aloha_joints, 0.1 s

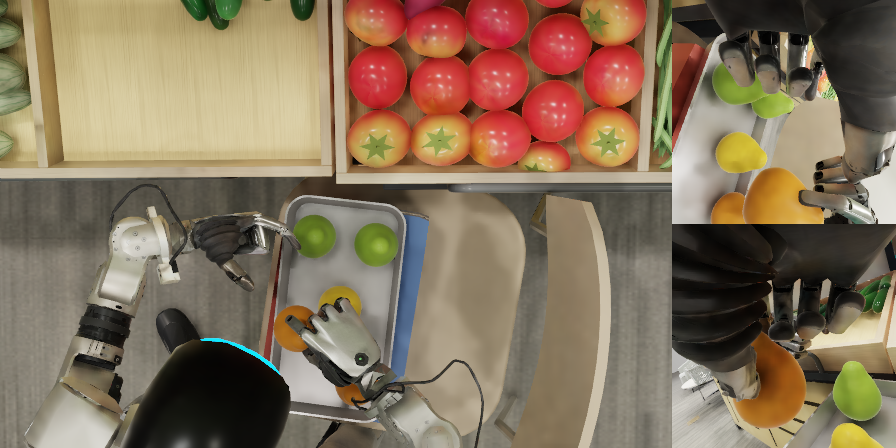R joints -16 -43 26 -8 -56 -36 -12, 104 -12 341, -29 56 -78, -61 -73 -30, 37, tips -8 -85 141, -9 -135 139, 5 -90 99, 16 -92 90, 31 -98 80. L joints -20 16 14 8 1 -3 -63, 166 60 347, -39 -92 8, 76 -37 -53, 68, tips -24 65 139, -23 152 133, -3 95 93, 11 99 86, 25 101 78. Camera 359 -71 1457, -10 7 -99, 39 -92 -10
[-0.357, 0.275, 0.238, 0.132, 0.019, -0.058, -1.093, 0.93, -0.024, 0.065, 0.139, -0.023, 0.152, 0.133, -0.003, 0.095, 0.093, 0.011, 0.099, 0.086, 0.025, 0.101, 0.078, -0.283, -0.749, 0.451, -0.147, -0.981, -0.636, -0.201, 0.52, -0.008, -0.085, 0.141, -0.009, -0.135, 0.139, 0.005, -0.090, 0.099, 0.016, -0.092, 0.090, 0.031, -0.098, 0.080]

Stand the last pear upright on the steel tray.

[-0.362, 0.289, 0.253, 0.148, 0.007, -0.064, -1.102, 0.90, -0.024, 0.066, 0.139, -0.023, 0.152, 0.133, -0.003, 0.095, 0.093, 0.011, 0.099, 0.086, 0.025, 0.101, 0.078, -0.217, -0.748, 0.458, -0.208, -1.036, -0.584, -0.163, 0.42, -0.008, -0.085, 0.141, -0.009, -0.135, 0.139, 0.005, -0.090, 0.098, 0.016, -0.092, 0.090, 0.031, -0.098, 0.080]
